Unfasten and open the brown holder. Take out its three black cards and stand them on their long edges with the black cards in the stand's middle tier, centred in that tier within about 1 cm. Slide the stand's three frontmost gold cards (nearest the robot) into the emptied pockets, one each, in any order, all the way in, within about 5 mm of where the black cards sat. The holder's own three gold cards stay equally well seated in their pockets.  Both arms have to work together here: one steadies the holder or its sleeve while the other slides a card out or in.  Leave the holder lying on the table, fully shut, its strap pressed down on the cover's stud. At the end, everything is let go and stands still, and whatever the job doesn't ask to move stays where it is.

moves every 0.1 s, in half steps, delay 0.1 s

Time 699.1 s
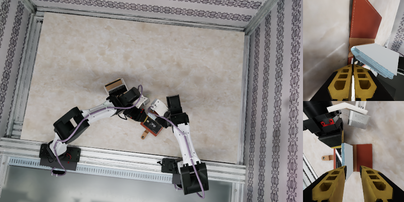C579 R511841296468594515563509577029 L490860295562571467562430464000

R508494529527498489500 L489510495
R506492536531498490500 L489510495
R504492536525500493500 L489510495
R500494532520498496500 L490510497
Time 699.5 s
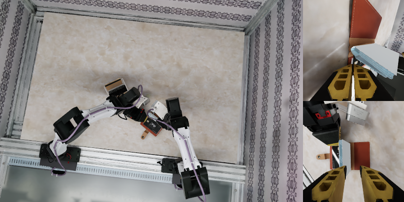C579 R512842296473594522563500578029 L490860295562571467562430464000

R498492531516498498500 L489510495
R495494527514498498500 L489510495
R495494525512498501500 L489510495
R495494523512498501500 L489510495
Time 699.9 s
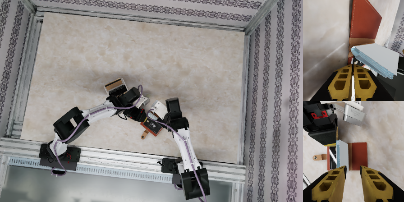C579 R513842297474594524563497577029 L490860295562571467562430464000

R495494523512498501500 L489510495
R495494523512498501500 L489510495
R496492519510498501500 L489510495
R498494514506498499500 L489510495
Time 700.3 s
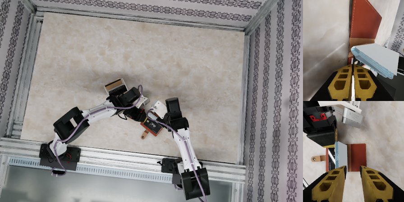C579 R513842298474593527563495577029 L490860295562571467562430464000

R499498508 L489510495
R498498504 L489510495
L489510495
L489510495
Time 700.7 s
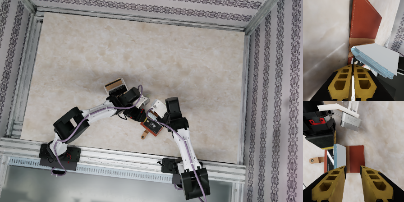C579 R512841299474592529563493577029 L490860295562571467562430464000

L490510497
L489510495
R491498489495500505500 L489510495
R481496478489500509500 L489510495
R474496467485500512500 L489510495
R469494459480502517500 L489510495
R475494463482502514500 L489510495
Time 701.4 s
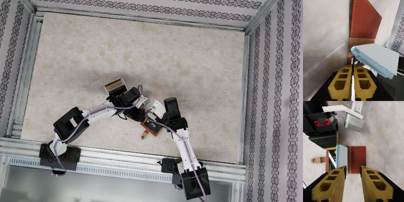C579 R510842298473592527561495579029 L490860295562571467562430464000

R475492461480504517500 L489510495
R475490461482504516500 L489510495
R473488459482504516500 L489510495
R478488466484504514500 L489510495
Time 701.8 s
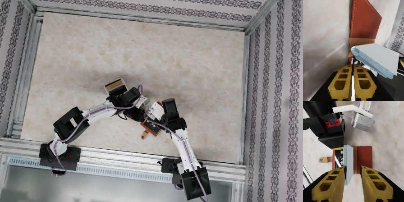C579 R508842295470593522561501579029 L490860295562571467562430464000

R482488468486504514500 L489510495
R482490468486504514500 L489510495
R480490466484502514500 L490510497
R482490466486502514500 L489510495
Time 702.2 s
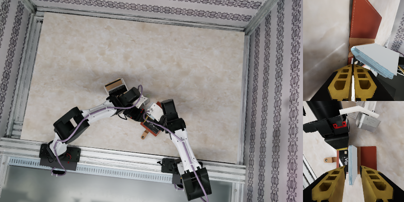C579 R506841293467592519562505578029 L490860295562571467562430464000

R486494469485502512500 L489510495
R489498473487502510500 L489510495
R491498475489502509500 L489510495
R493498477489502507500 L489510495
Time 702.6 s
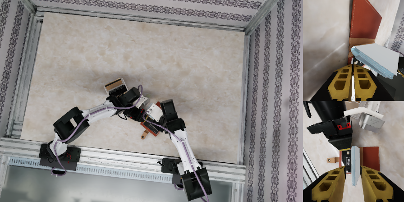C579 R505841292465592518561508578029 L490860295562571467562430464000

R493498477489504507500 L489510495
R493498477489504507500 L489510495
R493498477489502507500 L490510497
R493498477491502507500 L489510495
R495498478491502507500 L489510495
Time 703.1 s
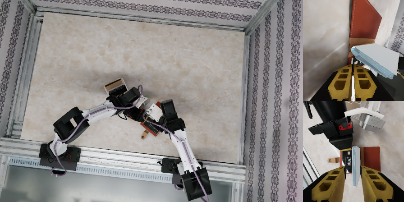C579 R505841292465592517562509578029 L490860295562571467562430464000

R496500482493502505500 L490510497
R498504486494500503500 L489510495
R501506492 L489510495
R502504496 L489510495
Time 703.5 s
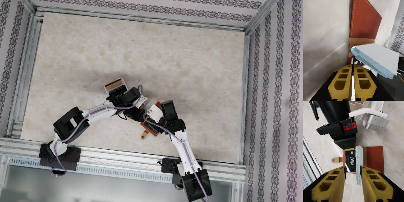C579 R504840290462591515562513577029 L490860295562571467562430464000

L489510495
L489510495
L489510495
R502504502 L489510495
R502504502 L489510495
R502506502 L489510495
R500506502 L489510495
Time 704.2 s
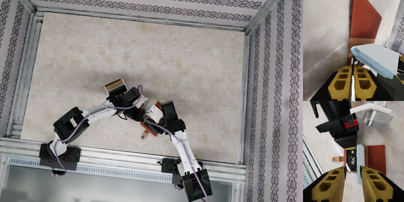C579 R504841289462591514562514577029 L490860295562571467562430464000

R500506502 L489510495
R500506502 L489510495
R500506504 L489510495
R501502508 L489510495
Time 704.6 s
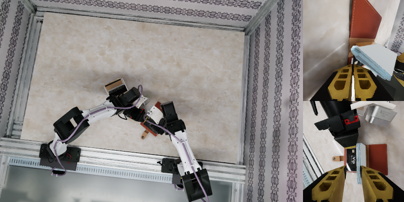C579 R504842289462592513562515577029 L490860295562571467562430464000

R501502508 L489510495
R501502506 L489510495
R501502508 L490510497
R501502506 L490510497
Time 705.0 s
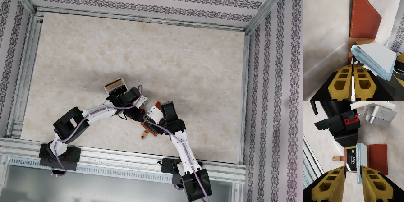C579 R504842289462592513562515577029 L490860295562571467562430464000

R501502506 L489510495
R501502506 L489510495
R499500506 L489510495
R499500506 L489510495
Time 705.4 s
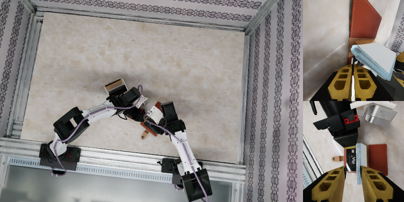C579 R504842289462592513562515577029 L490860295562571467562430464000

R501500506 L489510495
R500500504 L490510497
L489510495
L489510495
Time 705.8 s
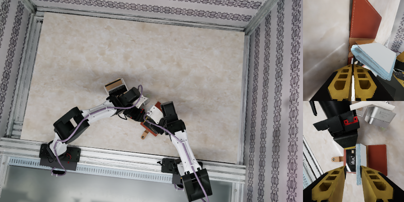C579 R504842289462591514562514577029 L490860295562571467562430464000

L489510495
R502500504 L489510495
R505500505 L489510495
R505498507 L489510495
R505496509 L489510495
R505494511 L489510495
R506492513 L489510495
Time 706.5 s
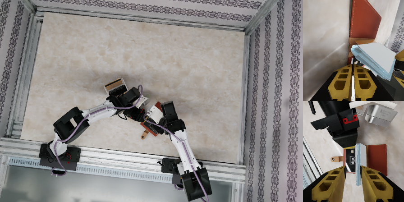C579 R504843289462592513562514577029 L490860295562571467562430464000

R506490513 L489510495
R506490515 L489510495
R506490513 L489510495
R502486514 L489510495
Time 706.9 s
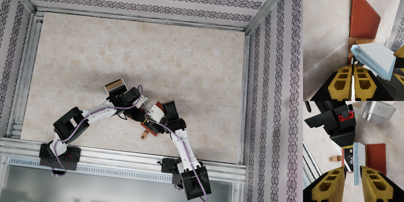C579 R505844290463592512562515577029 L490860295562571467562430464000

R497482512 L489510495
R497482512 L489510495
R497482512 L489510495
R497484510 L489510495
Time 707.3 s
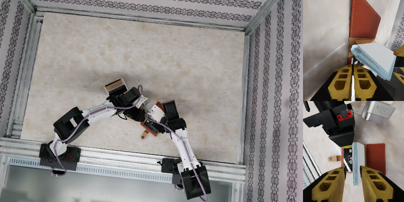C579 R505844290463592513562514577029 L490860295562571467562430464000

R499488508 L489510495
R500494500 L489510495
R502498496 L489510495
R501500494 L489510495
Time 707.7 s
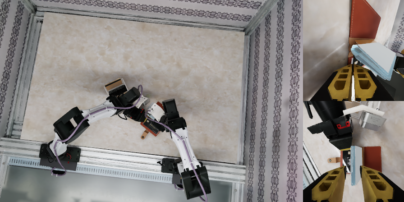C579 R505842292462591515562513578029 L490860295562571467562430464000

R499500494 L489510495
R500500496 L489510495
R500500496 L489510495
L489510495
L489510495
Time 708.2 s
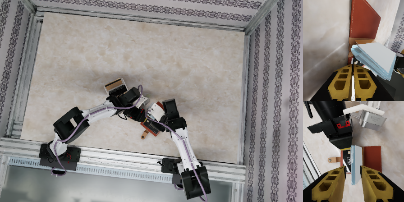C579 R505842292462591515562513578029 L490860295562571467562430464000

L489510495
L489510495
R505508507490500503522 L489510495
R510516513479500507522 L489510495
R512530515477498509512 L489510495
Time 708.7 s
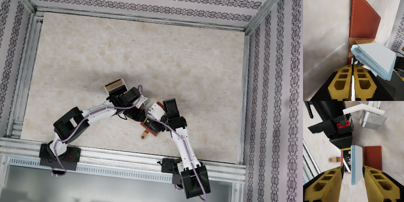C579 R506842293461591512562516577045 L490860295562571467562430464000

R507536505479496513500 L489510495
R501538494483496512500 L489510495
R498536496487496512500 L489510495
R498536496491496509500 L489510495
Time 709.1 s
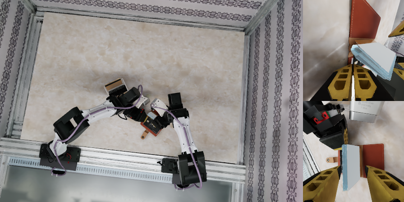C579 R507847295456590502561528574052 L490860295562571467562430464000

R498534498495498507500 L489510495
R500526500 L489510495
R498522496498498504500 L489510495
R497520492 L489510495
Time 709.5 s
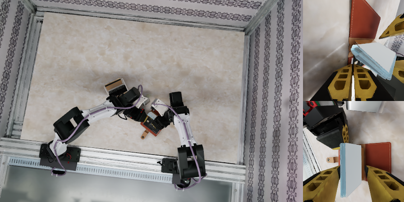C579 R507850294453588496559535573052 L490860295562571467562430464000

R495520489497500504500 L489510495
R492520485 L489510495
R490518483495500505500 L489510495
R489518479493500505500 L489510495
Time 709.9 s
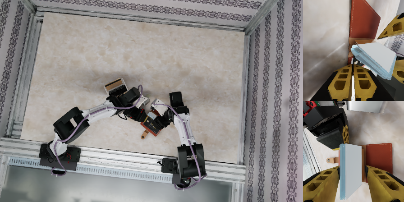C579 R507850294452587496558535573052 L490860295562571467562430464000

R489516479491500505500 L489510495
R489516477491502505500 L489510495
R491516479490502503500 L489510495
R494516481492502503500 L489510495
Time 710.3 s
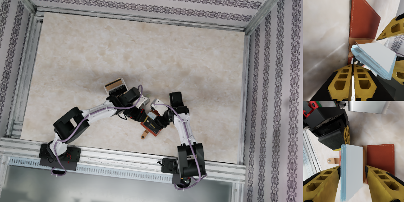C579 R506850294450586496558537573052 L490860295562571467562430464000

R494516481492502503500 L489510495
R496516480492502501500 L489510495
R496516482492502501500 L489510495
R496516482492502501500 L489510495
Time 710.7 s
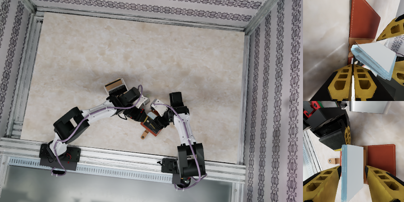C579 R506850293449586495557538573052 L490860295562571467562430464000

R496514484 L489510495
R497508490 L489510495
R496504497 L489510495
R498502496 L489510495
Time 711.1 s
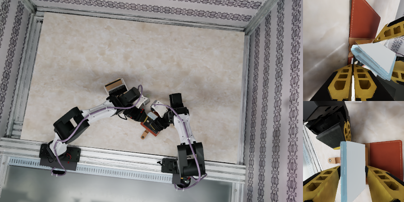C579 R506852292449586494558540571052 L490860295562571467562430464000

R498502496 L489510495
R500502496 L489510495
L489510495
L489510495
L489510495
L489510495
L489510495
L489510495
L489510495
L489510495
R500498496 L489510495
R497496494 L489510495
R497496494 L489510495
R497494494 L489510495
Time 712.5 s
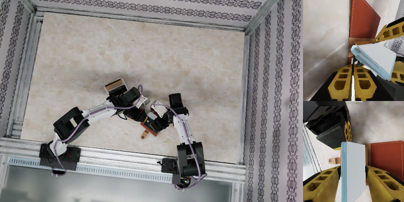C579 R505852292449586493558540571052 L490860295562571467562430464000

R497492492 L489510495
R497492492 L489510495
R495492491 L490510497
R495492489 L490510497
R495492489 L489510495
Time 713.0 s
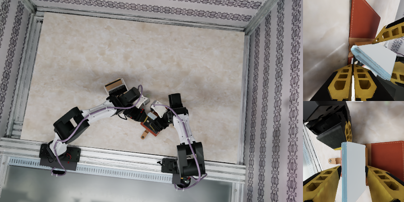C579 R505852292449586493558540571052 L490860295562571467562430464000

R495492489 L489510495
R495492489 L489510495
R495490489 L489510495
R495490489 L490510497
R495490489 L489510495
R495490489 L489510495
R495490489 L489510495
R495488489 L489510495
R497486490 L489510495
R497484490 L489510495
R497482490 L489510495
R497482490 L489510495
R497482490 L489510495
R497482490 L489510495
R497482490 L489510495
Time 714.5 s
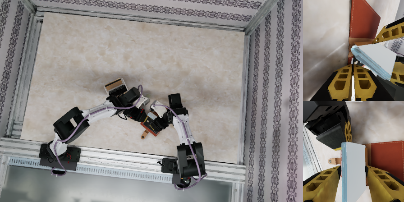C579 R505852292449586494558540571052 L490860295562571467562430464000

R497484490 L489510495
R499486492 L490510497
R502492498 L489510495
R502494504 L490510497
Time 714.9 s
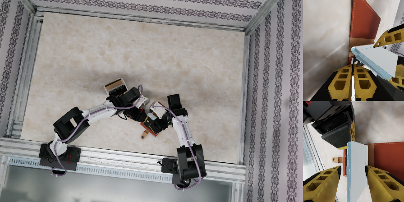C579 R504851290449586492557540571052 L490860295562571467561430464000

R501494506 L490510497
R501494508 L490510497
R501494508 L490510497
R501494510 L490510497
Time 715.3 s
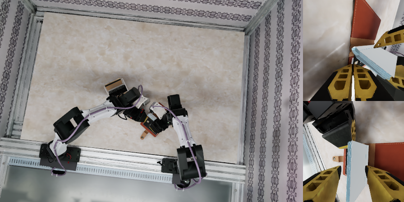C579 R504851289449586491558541571052 L490860295562571467561430464000

R501496510 L488510499
R499496512 L488510499
R499496510 L488510499
R499500510 L490510499
